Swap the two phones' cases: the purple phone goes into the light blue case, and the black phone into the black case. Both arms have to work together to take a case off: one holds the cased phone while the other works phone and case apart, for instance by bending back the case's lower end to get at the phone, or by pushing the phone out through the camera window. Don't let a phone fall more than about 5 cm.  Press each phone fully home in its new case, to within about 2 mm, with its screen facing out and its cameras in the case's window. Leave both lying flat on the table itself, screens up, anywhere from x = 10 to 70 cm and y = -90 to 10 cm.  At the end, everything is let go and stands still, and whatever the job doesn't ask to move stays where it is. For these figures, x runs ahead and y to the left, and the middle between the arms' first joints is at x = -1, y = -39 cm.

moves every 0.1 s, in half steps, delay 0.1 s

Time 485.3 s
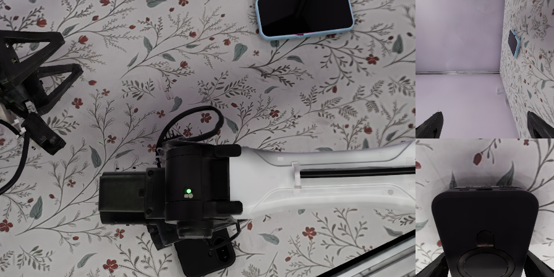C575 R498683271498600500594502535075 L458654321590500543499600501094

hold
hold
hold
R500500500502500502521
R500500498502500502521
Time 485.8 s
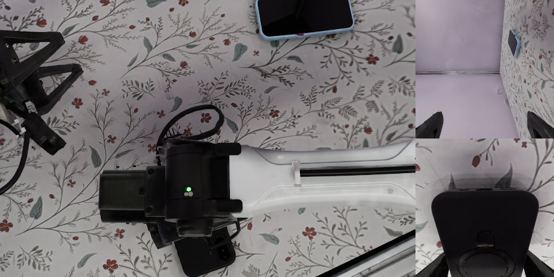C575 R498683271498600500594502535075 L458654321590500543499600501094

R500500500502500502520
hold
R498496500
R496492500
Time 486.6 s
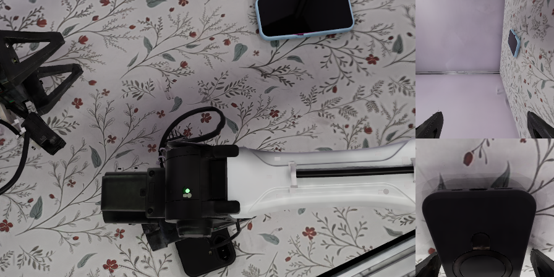C575 R499685272500600501594500534094 L458654321590500543499600501094

R505450486508500504500
R501444480508498506500
R499440476506496508500
R497448482504496508500
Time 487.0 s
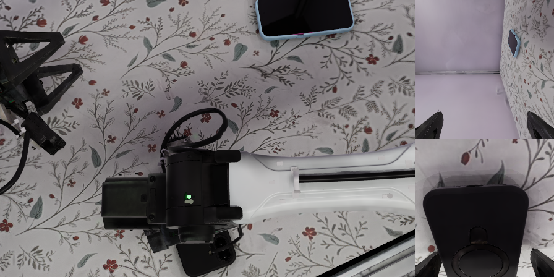C575 R500683270499600504594499534094 L458654321590500543499600501094

R496456490502498506500
R496466496502498504460
R496470498502500504460
R498476498502498504460
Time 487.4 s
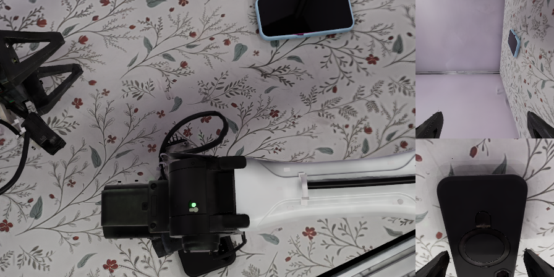C575 R499681269497600504594501534056 L458654321590500543499600501094

R500480498502498502471
R500482498502498502477
R500484500502498502491
R500490500
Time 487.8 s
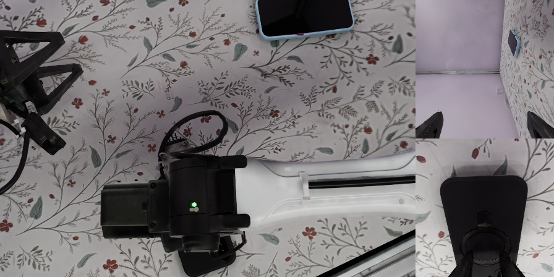C575 R499681269497600504594501534027 L458654321590500543499600501094

R500496498
R512530498500498492500
R522558497501498484500
R538594497499498474500
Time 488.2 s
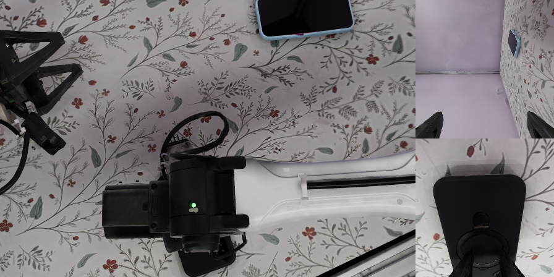C575 R500682269499600504594500534027 L458654321590500543499600501094

R556630496499500464500
R568644497500500458500
R578654497500500454500
R570630499500498458500
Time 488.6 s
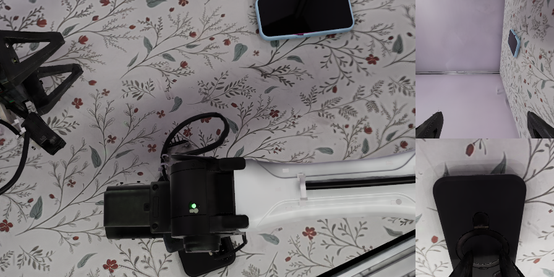C575 R500683269498600504594500534027 L458654321590500543499600501094

R558604498501498462500
R540558500501498474500
R522514499503498484500
R510482498502498494500
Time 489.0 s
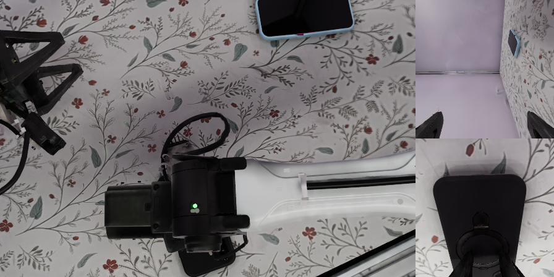C575 R500683269498600504594500534027 L458654321590500543499600501094

R496450498502498502500
R490454498
R490462498502498506500
R500494498502498500540
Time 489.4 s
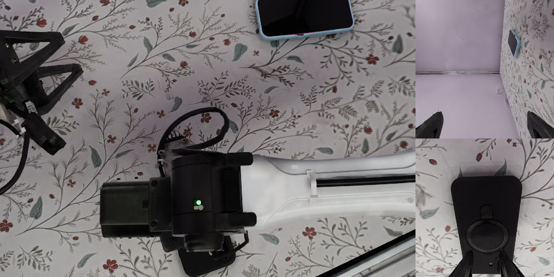C575 R497675269493600504594505534027 L458654321590500543499600501094

R510516498502498494540
R508518496502498496540
R504516496502498498530
R500516496502498500523
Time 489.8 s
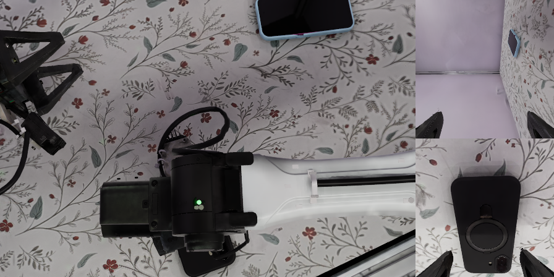C575 R500679270497600504594501534086 L458654321590500543499600501094

R494508494502498502509
R492508494
R494510492
R496518492
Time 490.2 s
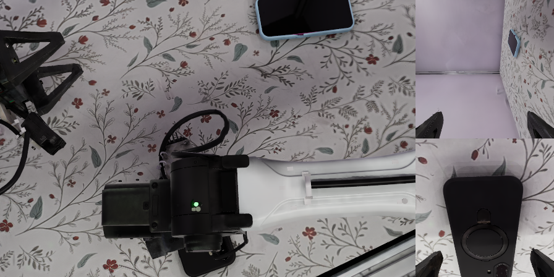C575 R499681270497600505594501534094 L458654321590500543499600501094

R496520490
R496518490
R498518490
R500512490
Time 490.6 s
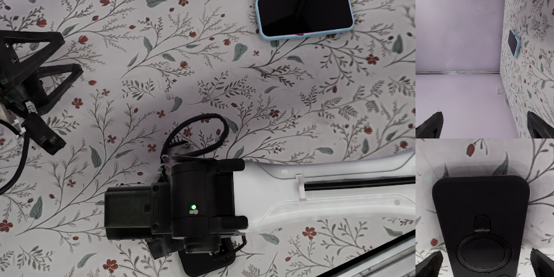C575 R500686269499600505594500534094 L458654321590500543499600501094

R498500492500498502500
R496498492
R496498492
R496498492
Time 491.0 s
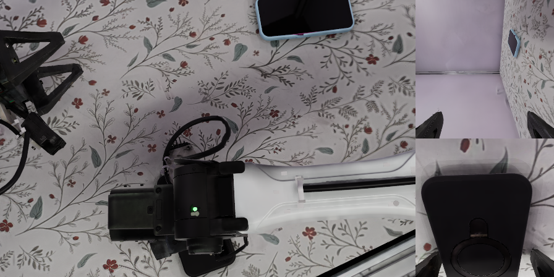C575 R500686269498600505594500534094 L458654321590500543499600501094

R496498492
R496498492
R496498492
R494498492
R494498494
R496500498
R502506500
R504508502
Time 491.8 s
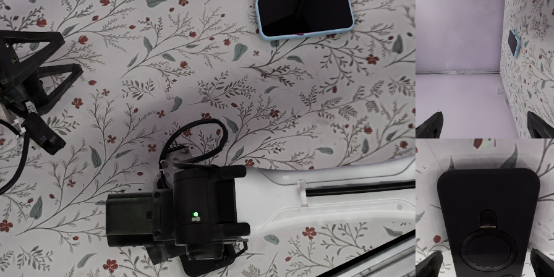C575 R499684268496600505594503535094 L458654321590500543499600501094

R504508502
R504508502
R502510502
R502512502500500500500
R502514502
R504516502
R506516502500500498500
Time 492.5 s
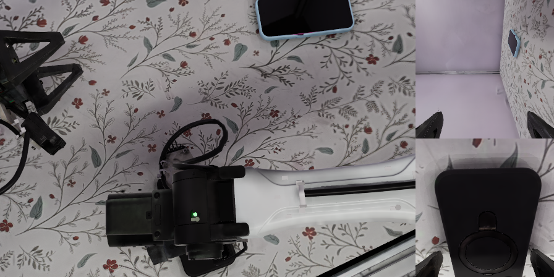C575 R499685268496600505594502535094 L458654321590500543499600501094

R504512502
R504510502
R504510502
R504510502
R504510502
R504510502
R504510502
R504510502
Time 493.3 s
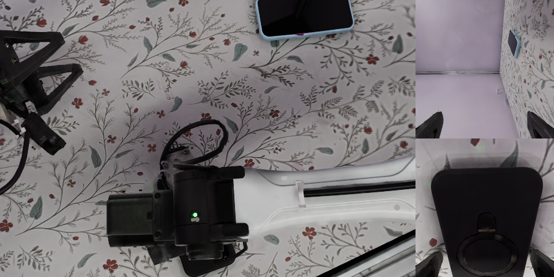C575 R499686268496600505594502535094 L458654321590500543499600501094

R504510502
R504510502
R504510502
R504510502
R504510502
R504510502
R504510502500500498460
R504510502500500498460
R490498498496500508460
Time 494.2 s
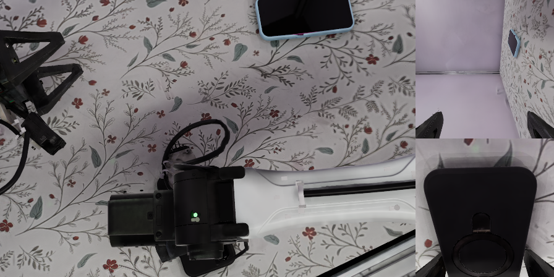C575 R500686268497600505594501535075 L458654321590500543499600501094

R480486497493498514460
R482462501489498522460
R482438505485496527460
R466410507480494541490
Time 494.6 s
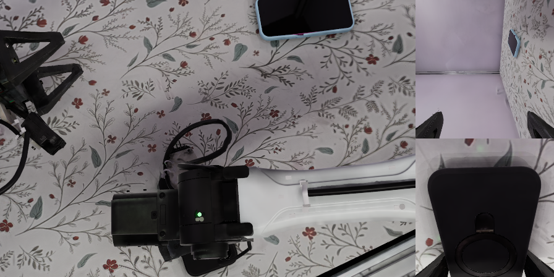C575 R500685268494600504594505535075 L458654321590500543499600501094

R450382510478490555490
R435362522475488571490
R421346531475486587490
R424348545472484595490
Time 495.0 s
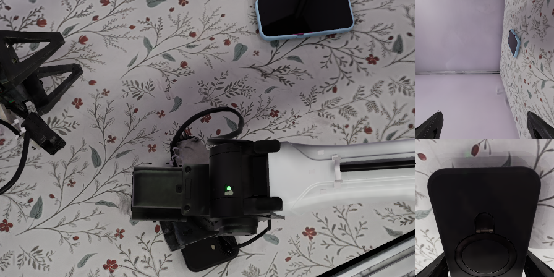C575 R500679271478597493591524535075 L458654321590500543499600501094

R430356555472482599490
R439366564472482601490
R443366566472482603490
R445358566474480605490
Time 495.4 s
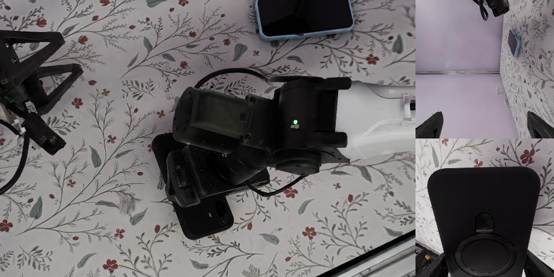C575 R499673281452586482581551530075 L458654321590500543499600501094

R447348564478480609490
R451342564482480609490
R460340562484480607490
R464340559486482602490 L506498504500498500500
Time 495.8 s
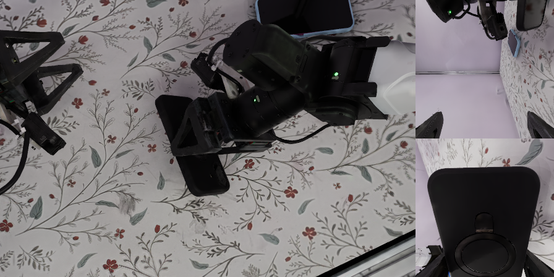C575 R498670295426560470557580519075 L458654321590500543499600501094

R470344555488482598490 L514498509500496500500
R478358549490482592490 L536498511
R486378544491482584490 L555498514500494500500
R492408540491482574490 L583498515
